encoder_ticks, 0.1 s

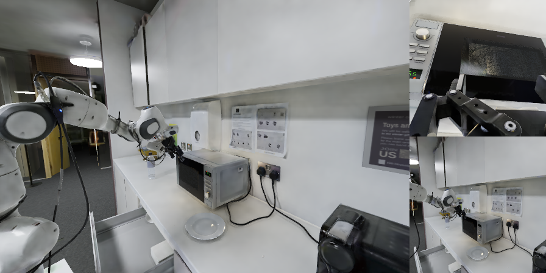R joints 29 -6 -29 -115 -9 139 14, 654 -15 280, 49 -7 -87, 14 99 0, 88. Camera -11 -701 542, 80 59 -14, 59 -81 -2
2378,1984,1722,744,1941,3632,2202,88

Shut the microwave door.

2379,1991,1720,748,1942,3638,2201,88
